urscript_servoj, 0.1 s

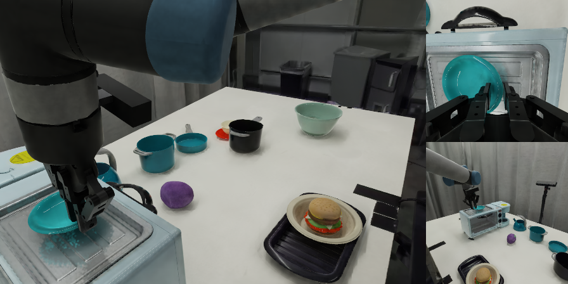R joints -162 -63 81 -117 -95 119, 633 326 242, 19 -4 -98, -97 18 -19, 17. Camera 334 492 491, 45 -76 -46, -87 -50 -3
servoj([-2.8213, -1.1065, 1.4179, -2.0507, -1.6664, 2.0685])
rq_move(203)

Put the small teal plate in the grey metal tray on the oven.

servoj([-2.8136, -1.0825, 1.4289, -2.0873, -1.6641, 2.0648])
rq_move(237)
